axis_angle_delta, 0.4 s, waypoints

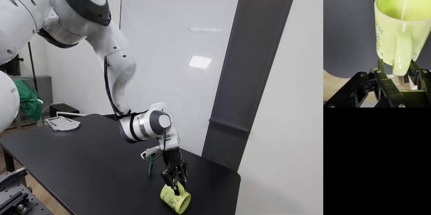R 479 -249 103, -17 -49 -85, 96 -27 -3, 41. Camera -14 -370 573, 85 43 -29, 48 -87 13

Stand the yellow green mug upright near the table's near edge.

position: 1.8 -0.5 0.0; rotation: -0.81 -0.31 0.50 3.3; gripper: 4.1
